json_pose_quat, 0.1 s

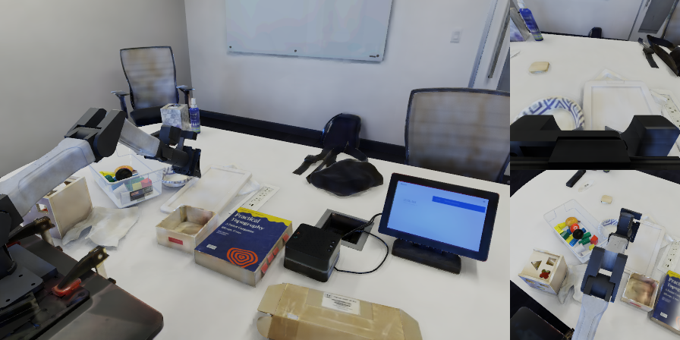R 675 116 55, 84 3 -54, 7 -100 5, 44. Camera -145 -630 615, 77 45 -44, 50 -86 0
{"arm": {"position": [0.675, 0.116, 0.055], "rotation": [0.003, 0.877, 0.043, 0.479], "gripper": 0.044}}

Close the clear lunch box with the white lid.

{"arm": {"position": [0.690, 0.102, 0.088], "rotation": [0.008, 0.858, 0.026, 0.513]}}
